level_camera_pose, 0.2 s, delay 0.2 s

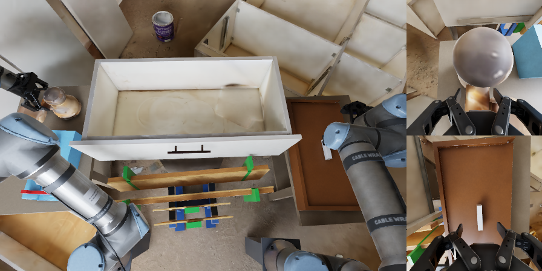R 555 791 282, 0 100 0, 100 0 -3, 88. L -700 876 507, 35 93 -1, -4 0 -100, 81. Camera 1476, 2 93 37, 100 -2 0
R639698320500600500600500497088 L325719377535593499496500400081

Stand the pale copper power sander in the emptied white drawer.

R639698320500600500600500497087 L325721377536593498496500400041
